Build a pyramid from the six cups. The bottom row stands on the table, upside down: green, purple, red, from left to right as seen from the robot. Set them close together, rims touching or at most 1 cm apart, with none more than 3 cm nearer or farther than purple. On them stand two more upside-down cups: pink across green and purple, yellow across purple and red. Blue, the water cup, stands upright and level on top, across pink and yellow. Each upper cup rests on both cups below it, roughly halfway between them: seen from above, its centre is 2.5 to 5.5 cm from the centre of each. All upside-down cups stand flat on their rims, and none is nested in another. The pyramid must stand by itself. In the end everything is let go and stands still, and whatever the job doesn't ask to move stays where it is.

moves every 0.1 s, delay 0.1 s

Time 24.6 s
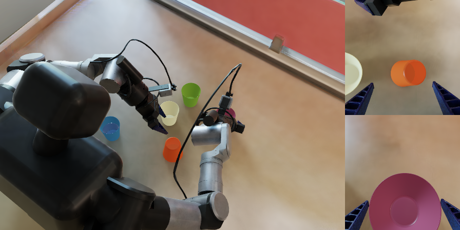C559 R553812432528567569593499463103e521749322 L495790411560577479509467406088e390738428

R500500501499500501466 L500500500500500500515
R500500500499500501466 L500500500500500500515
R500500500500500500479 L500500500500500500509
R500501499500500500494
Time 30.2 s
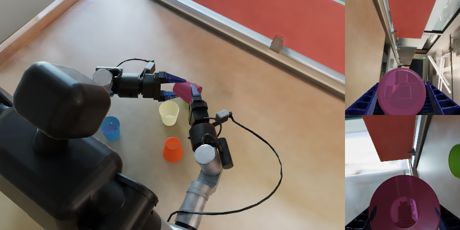C559 R517771435490508599494599491076e502763304 L512770439600506505506401509067e386761403

L499500500500500500495
L499500500500500500495
L500500500500500500495
L500500500500500500505
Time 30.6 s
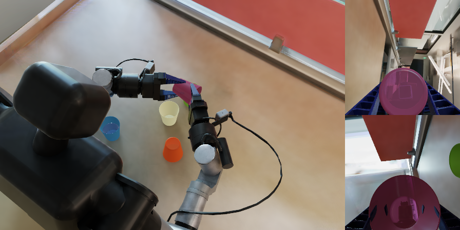C559 R517771435490508599494599491076e502763304 L512771439600506505506401509062e386761403

hold
R502500498499500500529
R503500495499500500529
R508499485500500500519 L499501500
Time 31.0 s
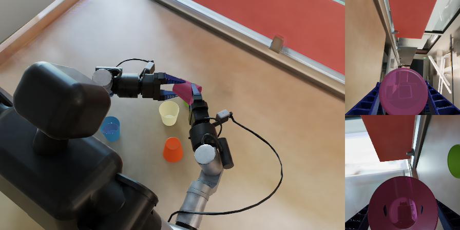C559 R518771435490509599494599490085e502763304 L512771439600506505506401509062e385761403

R513498475 L498501499
R518498470501499501500 L492504495506503503500
R517498470 L486506491511506506500
R516500472500498501500 L483508489515507507500
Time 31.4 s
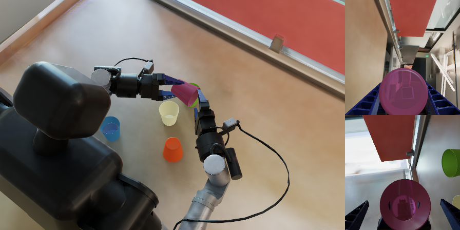C559 R522771427490509599494599491103e503762298 L511771438600508504507400505062e384761404

R514500474500497501500 L484508487516508508500
R512499478501497501500 L484509486516509508500
R511500481500497501500 L484507487516509508500
R508500485500497501500 L484507487517508508500
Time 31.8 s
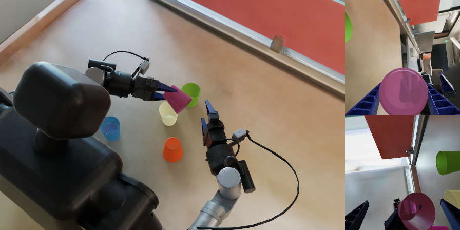C559 R528771416486508599494599491103e504761293 L504774434598519496518403482062e376757409

R507499488501497500500 L484507487517509508500
R505499490501497501500 L484507486516509508500
R505498492500497501500 L483507488516509508500
R503498494500497500500 L484507487516509508500
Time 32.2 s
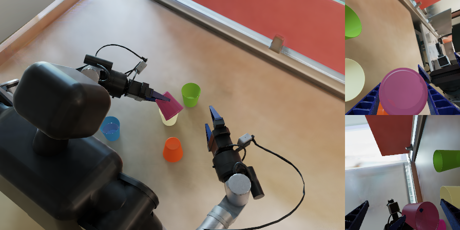C559 R532771410482508598494599491103e507759291 L496778428594534490526415454062e369752414

R503498495501497500500 L484508488517509508500
R502498495501497501500 L485508487517509508500
R503498495501497501500 L486509487516508508500
R503498495501497501500 L487510486516509508500e496497502
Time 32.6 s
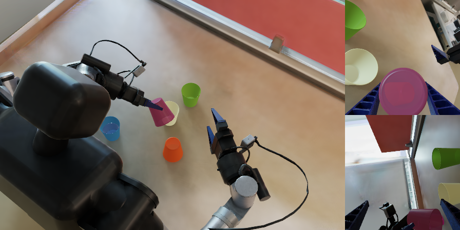C559 R533771408477508597494599491103e509758292 L489782424587548489528432432062e365747417

R503499495 L488512486516509508500e498498501
R501498497 L490513487516508507500
R500498499 L490515487516509508500
R499498499 L494516488516509508500
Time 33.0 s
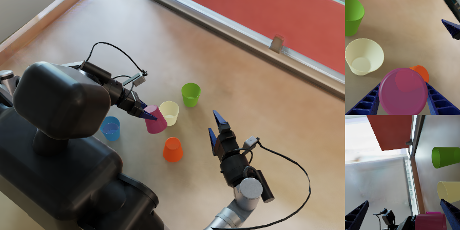C559 R534771406476507597494599491103e510758292 L484787419580560491526453415062e365746418

R499498500 L497516489516509508500
R499498500 L499514490516509508500
R499498500 L501512492516509508500
L503510494516509508500
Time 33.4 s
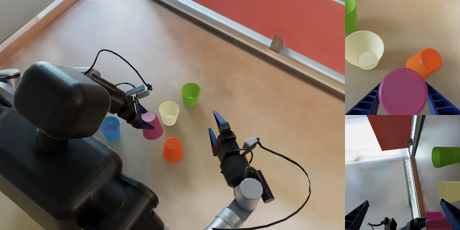C559 R534771406476507597493599491103e510758292 L483793416572569497520475405062e368746419

L503509495516509507500
L503507496512506505500e515505499
L503507496507504504500
L503505497503502502500
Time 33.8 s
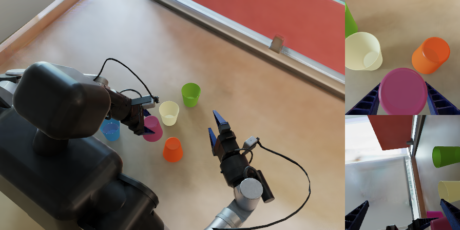C559 R534771406475507597493599491103e510758292 L484798414564576505510498401062e376747420

L503505499
L501504500
L501504500
L502505499
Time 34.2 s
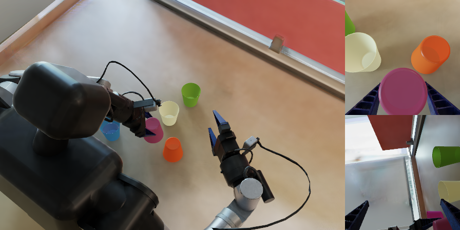C559 R534771406475507597493599491103e510758292 L485799413563577506509500400062e378748420

L502506498
L501504499
L500502500
hold
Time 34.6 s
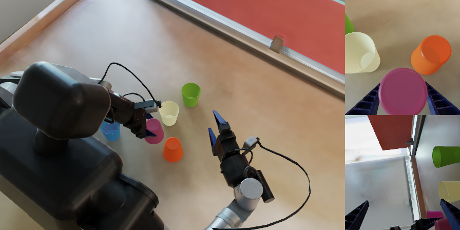C559 R534771406475507597493599491103e510758292 L485801413563577506509500400062e378749419

hold
L501507499
L502513499
L502515498
L502514499
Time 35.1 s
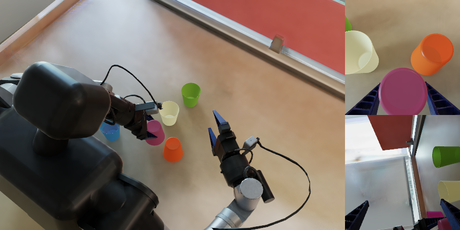C559 R534771406475507597493599491103e510758292 L486803413564577506509500400062e378750418

L501512499
L500511499
L501509499
L501508499
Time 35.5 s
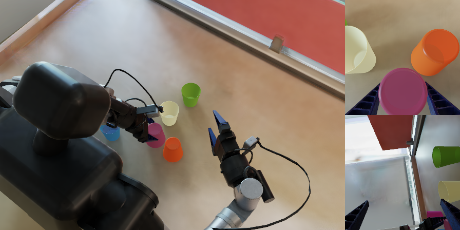C559 R534771406475507597493599491103e510758292 L486808412563577506509500400062e379751417

L501507499
L500506499
L500504499
L501504500
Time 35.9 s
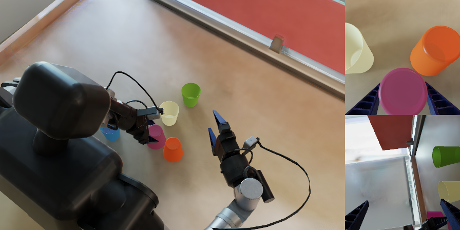C559 R534771406475507597493599491103e510758292 L487811412563577506509500400062e379752416

L501505499
L500505500
L500503499
hold
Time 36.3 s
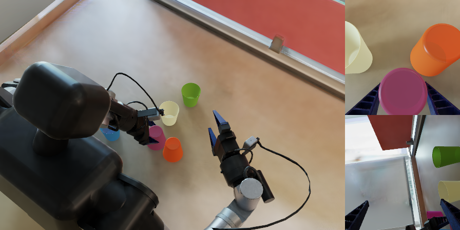C559 R534771406475507597493599491103e510758292 L487812412563577506509500400062e379753415

hold
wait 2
L500501500500500500528
L500501500500500500528
R497504507498498496500 L497492500500500500519
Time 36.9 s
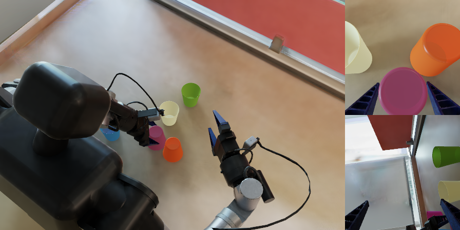C559 R534771406475507597493599491103e510758292 L487812412563577506509500400071e379753415

R494509515496498492500 L494484500
R490515524494497488500 L493478501498499499500
R487517528493496485500 L494477500496498498500
R487517530492496484500 L494478502491496495500
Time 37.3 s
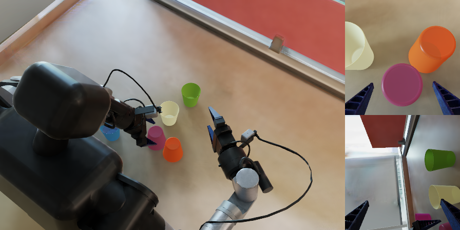C559 R532775411474515596504599486103e512757295 L485808411563577505509498400089e377751416

R487517529492496484500 L493481503486494494500
R486517529492496484500 L492483508483493494500
R486517529492496484500 L493483509483493493500
R486517530492495483500 L493484513484492493500
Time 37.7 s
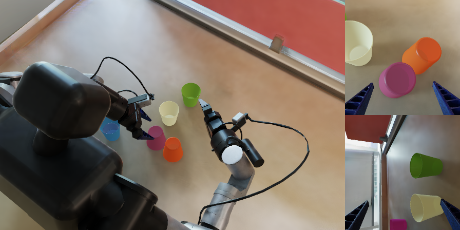C559 R528783424476534591530592474103e518754303 L482799412570571493516475404089e369747418

R486516530492495483500 L493485512483493493500
R487517529492496484500 L493486514483493493500
R487517529493496484500 L492487516483492494500e484497495
R487516527493496484500 L492488516483492494500e486500493
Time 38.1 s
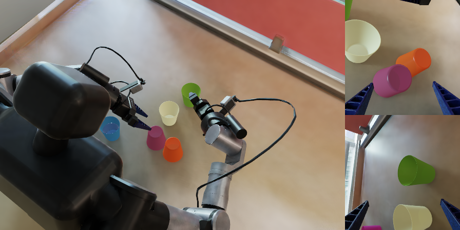C559 R523791436481550584553578466103e521751315 L479792415578561484521450416089e361744418

R488514524492496484500 L493487516483492493500
R490512519492496484500 L492489517483492494500
R491510517492496484500 L492489517483492494500
R493509513492496484500 L493489517483492494500
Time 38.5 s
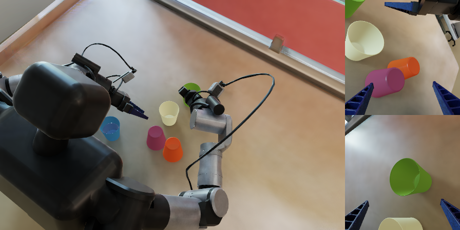C559 R520796444489561578569561462103e521748326 L477788420584549478523431431089e357744416

R493507512492495484500 L493489515482493494500
R495506509492496484500 L493489515483493493500
R495505508492496484500 L492489516483492493500
R495504506492496484500 L492489516482492494500
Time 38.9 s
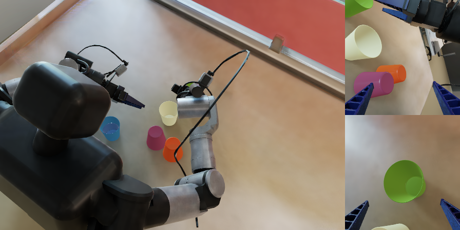C559 R518799449502572569584536460103e518744337 L474782426591533476521412457089e355748411

R496503506492496484500 L493489516483493494500
R496503506492496484500 L493489516483493493500
R497504505492496484500 L492489515482493493500
R497504505494497489500 L492490515483493494500
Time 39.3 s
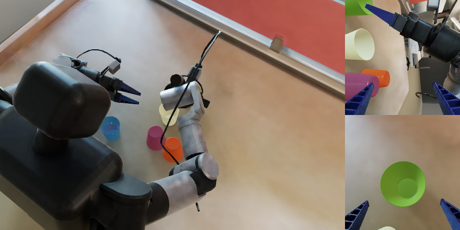C559 R518800451516578561592510462103e515741346 L471777432596518479515403483089e356751407

R498503504497499494500 L494491513486494495500
R500502503498500496500 L496493510490496496500
R498502501 L496494507493497497500
R498500501 L496495507496498498500e501503496
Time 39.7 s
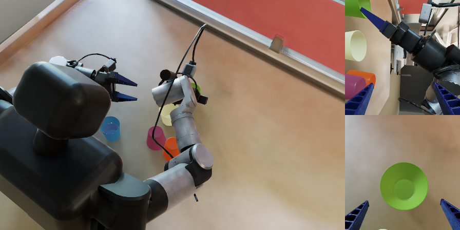C559 R517801452522579557593501463103e511739351 L469774436598508484508400501089e356753404

L497495506497499499500
L498495505497499499500
L498495505
Re504495501 L498495505498499499500
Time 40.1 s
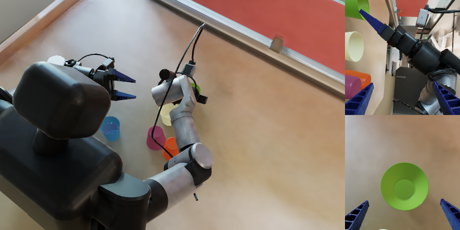C559 R517801453522579557593500463103e511739351 L468772438599506485507400506089e356754404

R500501501e505494501 L498495505
R501500501 L499497503
L499498502
L499498501
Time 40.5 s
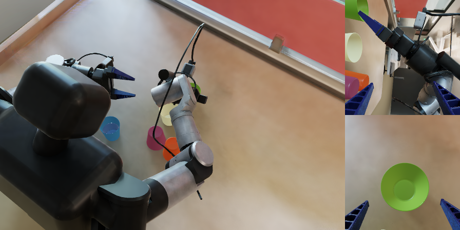C559 R517801453523579557593500463103e512738351 L467771439599505486506401508089e356754404

L499498501
hold
hold
hold
hold
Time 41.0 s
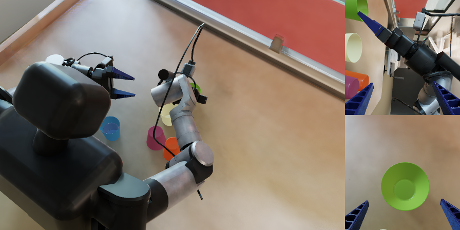C559 R517802453523579557593500463103e512738352 L467771440599505486506401508089e356753404

hold
R502506504
R504511507
R504515507
R504514508
R504512507
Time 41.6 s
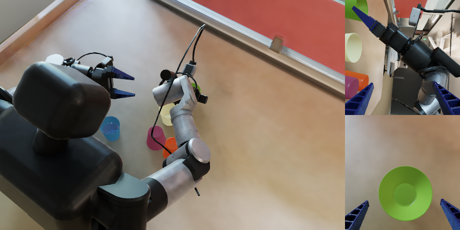C559 R518805455522579557593500463103e510737353 L467771440599505486506400508089e356753404

R504510505
R503509504
R502508504
R502507503e498494505
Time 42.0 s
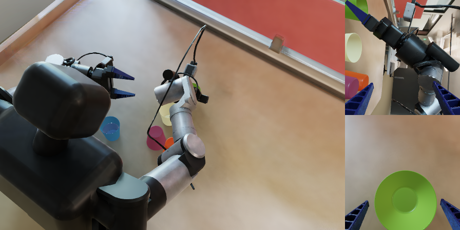C559 R519809458522579557593500463103e506736356 L467771440599505486506400508089e356753404

R502506502e499494505
R504505502
R503505502
R501505503
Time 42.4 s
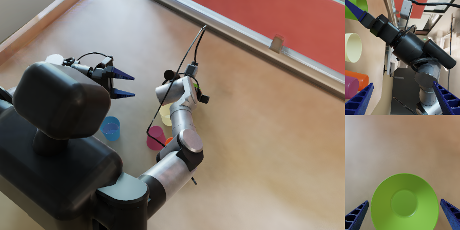C559 R520811459523579557593500463103e505734359 L467771440599505486506400508089e356753404

R501504502
R500503501
hold
hold
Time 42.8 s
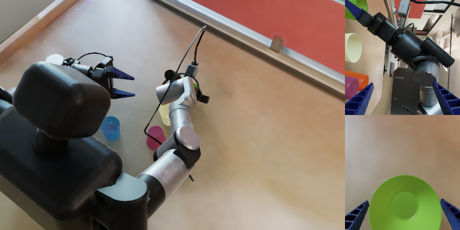C559 R520813460523579557593500463103e503734360 L467771440599505486506400508089e356753404

hold
hold
R500500500500500500467 L500500500499500500514
R500500500500500500467 L500500500499500500514
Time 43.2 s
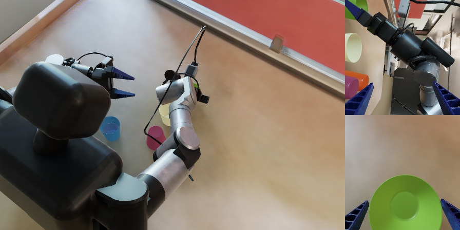C559 R520813460523579557593500463103e503734360 L467771440599505486506400508089e356753404

R500500500500500500479 L501501500500500500508
R500500500500500500494
R500491500500500501494 L504500502
R500482500501500501494 L508500504
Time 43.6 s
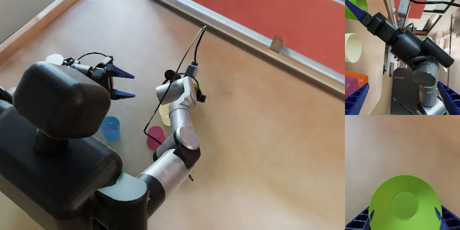C559 R520812460522579557593500463077e504734360 L467771440599505486506401508102e357753404

R501474500504501506504 L510500505
R499471500506502511500 L510501505
R501469500507503515500 L510500505
R498468501508503517500 L510500505499501500500
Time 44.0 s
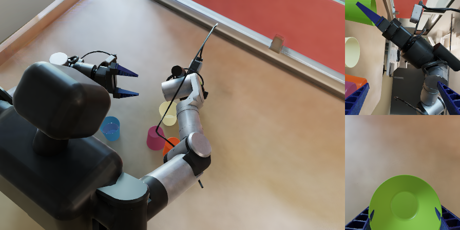C559 R520802460515578561591513462077e511733355 L471771442599505486506401508102e360754406

R500469498509504517500 L511500505
R500470496509504517500 L511500505
R499472490509504518500 L511500504
R499473485509504518500 L511501503500501500500
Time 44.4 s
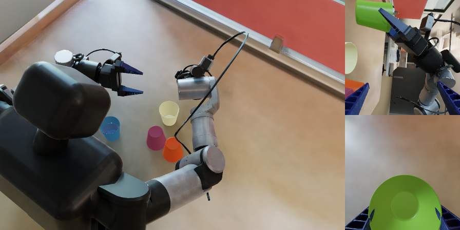C559 R519789459499571570582540460077e520735346 L475770444599504485506401509102e364754409

R498480478509504518500 L511501502
R497484475509504517500 L511501501
R496492471509504517500 L512501499
R496495470509504518500 L512500499500501500500
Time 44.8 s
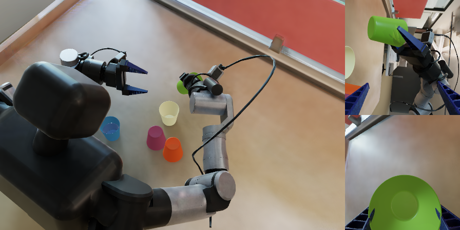C559 R518781451486560579567565463077e525740331 L479771444599504484506401509102e368754411

R497500468509504518500e501516455 L511500498
R497500469509504517500 L511500498
R494501469508503517500 L511501497
R492499470508504518500 L511501496499501500500
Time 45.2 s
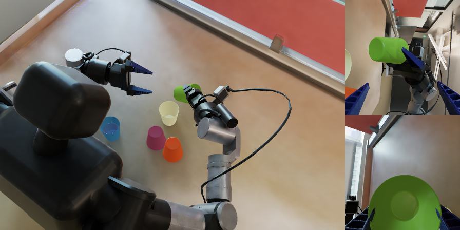C559 R516780438477544587545584470077e525747314 L483770444598504483506401508102e371754412

R490495476508504518500 L511501496
R485492482508504518500 L511501495
R485489492509504518500 L511501495
R486490498509504518500 L511500494500501500500
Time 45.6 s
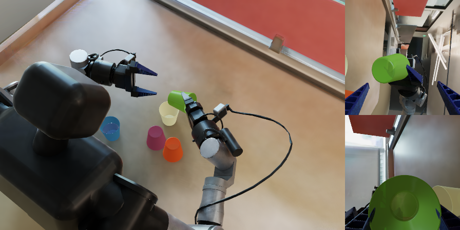C559 R512778430473528592524595478077e519754302 L487771442598504482506401509102e373754412

R486489505508504517500 L510499494
R485489507506503515500 L509500496
R489491506504502510500 L507501497
R494495505503501505500 L508500496500501500500
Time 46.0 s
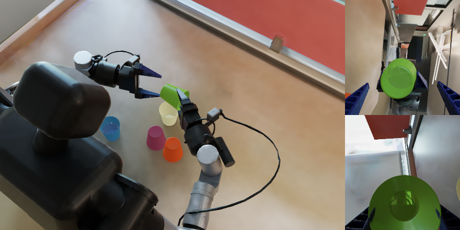C559 R505773432472510596499599489077e508760302 L491771440598504481506401509102e376755412

R495495505502501503500 L509501495
R496497502 L509500495
R497499500 L508501496
R498501500 L508500496e509504497
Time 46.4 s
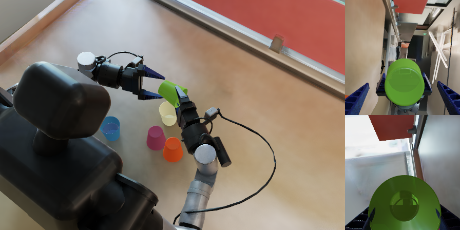C559 R503771433474506596494599492077e506762303 L494771438598504480506401509102e378755412

R498501500 L507500496e508503497
R498501500 L503499499
L503500499
L505500498
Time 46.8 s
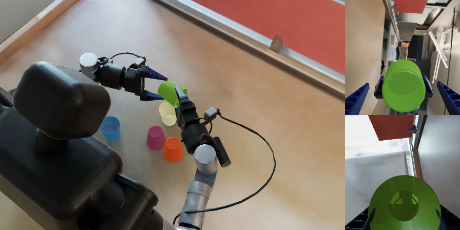C559 R503771433473506596494599492077e505762303 L496771437598504480506401509102e379756411

L504500498
L504500498
L505500497
L505500497
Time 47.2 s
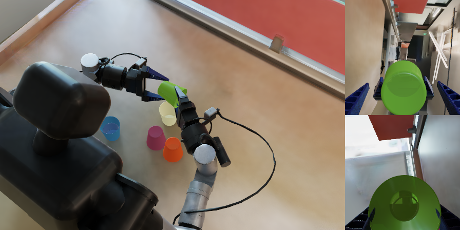C559 R503771433473506596494599492077e505762303 L497771437598504480506401509102e380756411

L502500499
hold
hold
hold
L501500500499501500460
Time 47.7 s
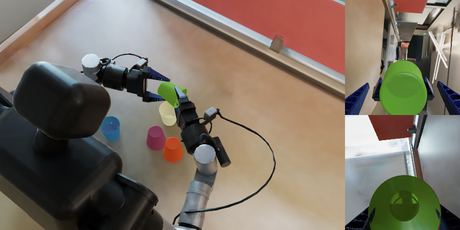C559 R503771433473506596494599492077e505762303 L498771436598504480506401509102e381756411

L501500500500501500460
L501499499500500500467
L500500499500500500486
L500500499499500499495
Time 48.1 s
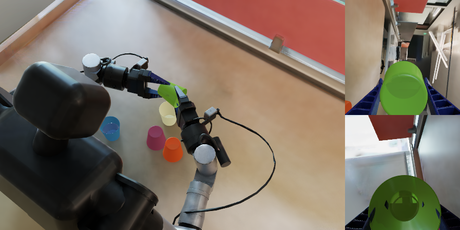C559 R503771433473506596494599492077e505762303 L498771436598504480506401509062e381756411

L500500499500500500495
L500499499500500500495
L500499499500501500505
hold
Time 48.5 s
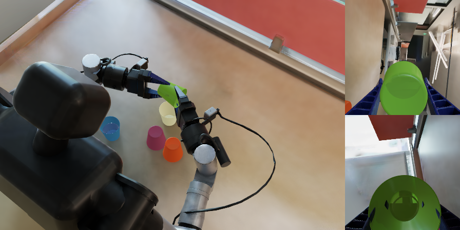C559 R503771433473506596494599492077e505762303 L498771436598504480506401509062e381756411

hold
hold
hold
R502500498500500500528
